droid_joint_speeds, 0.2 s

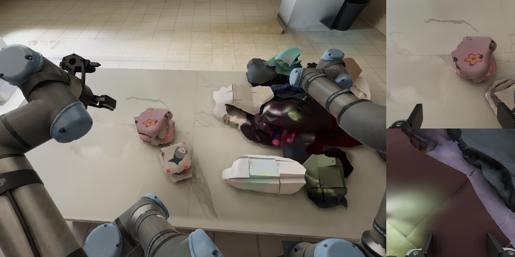R joints -89 -125 -74 -71 90 -43, 715 -474 126, 0 0 -100, 69 -72 0, 65. L joints -44 -53 -110 -85 70 42, 375 412 428, 49 1 -87, -1 -100 -2, 88. Camera -74 68 905, 62 4 -79, 6 -100 -1

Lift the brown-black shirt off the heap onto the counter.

[0.01, -0.01, 0.00, 0.01, -0.01, 0.00, 0.71, 0.00, 0.00, 0.00, 0.00, 0.00, 0.00, 0.00]
